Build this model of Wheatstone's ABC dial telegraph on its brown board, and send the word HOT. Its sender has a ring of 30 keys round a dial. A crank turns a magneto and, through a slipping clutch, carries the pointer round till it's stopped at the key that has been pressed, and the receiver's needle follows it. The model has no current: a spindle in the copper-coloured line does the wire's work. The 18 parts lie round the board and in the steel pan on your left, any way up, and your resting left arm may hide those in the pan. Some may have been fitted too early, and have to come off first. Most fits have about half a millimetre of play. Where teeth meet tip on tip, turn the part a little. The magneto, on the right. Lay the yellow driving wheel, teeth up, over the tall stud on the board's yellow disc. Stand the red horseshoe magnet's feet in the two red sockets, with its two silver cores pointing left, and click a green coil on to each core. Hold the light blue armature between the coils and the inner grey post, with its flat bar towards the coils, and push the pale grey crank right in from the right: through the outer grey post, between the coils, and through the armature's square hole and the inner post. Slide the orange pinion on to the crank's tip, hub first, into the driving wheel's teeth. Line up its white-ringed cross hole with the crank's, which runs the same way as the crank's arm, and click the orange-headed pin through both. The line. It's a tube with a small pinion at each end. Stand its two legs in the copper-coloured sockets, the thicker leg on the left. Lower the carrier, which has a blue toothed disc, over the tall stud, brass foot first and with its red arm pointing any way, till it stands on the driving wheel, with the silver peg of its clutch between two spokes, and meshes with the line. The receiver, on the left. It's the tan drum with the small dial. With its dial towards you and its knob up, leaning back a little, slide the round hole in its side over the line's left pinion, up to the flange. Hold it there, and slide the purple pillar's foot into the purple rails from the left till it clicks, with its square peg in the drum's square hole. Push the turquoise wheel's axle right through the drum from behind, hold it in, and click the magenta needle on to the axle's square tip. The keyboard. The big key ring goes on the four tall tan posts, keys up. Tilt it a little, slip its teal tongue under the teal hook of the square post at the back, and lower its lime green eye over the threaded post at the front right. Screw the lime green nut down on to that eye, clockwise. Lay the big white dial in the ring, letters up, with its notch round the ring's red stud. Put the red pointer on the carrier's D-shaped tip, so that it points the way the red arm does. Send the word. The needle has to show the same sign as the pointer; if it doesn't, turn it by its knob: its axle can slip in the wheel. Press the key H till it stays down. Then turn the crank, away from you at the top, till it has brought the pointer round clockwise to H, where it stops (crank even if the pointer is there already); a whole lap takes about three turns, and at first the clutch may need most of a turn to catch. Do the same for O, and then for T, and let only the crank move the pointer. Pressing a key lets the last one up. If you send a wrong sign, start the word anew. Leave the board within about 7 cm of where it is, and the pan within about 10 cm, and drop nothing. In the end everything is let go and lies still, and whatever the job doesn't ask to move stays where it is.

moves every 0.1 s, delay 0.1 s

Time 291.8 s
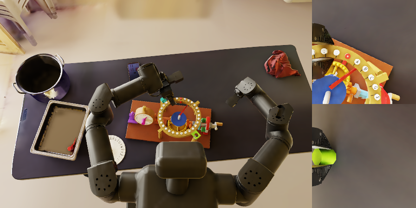C567 R629835415538586533435500576031e614732320 L515808385531595498529489405027e437725337

L501500499503500502490
L500501500503500502490
L500501500504500503490
L500502500504500503490
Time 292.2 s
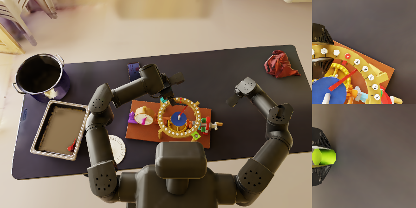C567 R629835415538586533435500576031e614732320 L515809385528596502530494405027e437726337

L500501500504500503490
L500501500503500502490
L500501500
L500501500
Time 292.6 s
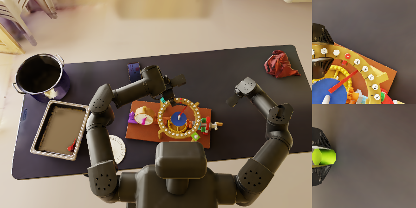C567 R629835415538586533435500576031e614732320 L515809385525597506530499404027e437726337

hold
Le500496501
Le500496501
hold
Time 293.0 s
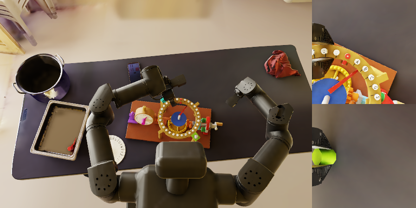C567 R629835415538586533435500576031e614732320 L515809385525597507530499405027e437725337

hold
hold
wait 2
L500500501500500500514
L500500501500500500510
